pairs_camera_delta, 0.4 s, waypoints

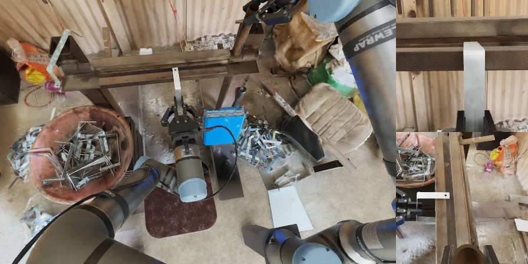R 125 -285 477, -70 18 69, -6 -98 19, 31. L -65 -105 667, -16 -89 42, 99 -13 11, 18. Camera 1286, 6 -34 -94

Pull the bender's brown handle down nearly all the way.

R: position x=+0 y=+0 z=+0 grip=+1 | L: position x=-2 y=-13 z=+5 grip=-18
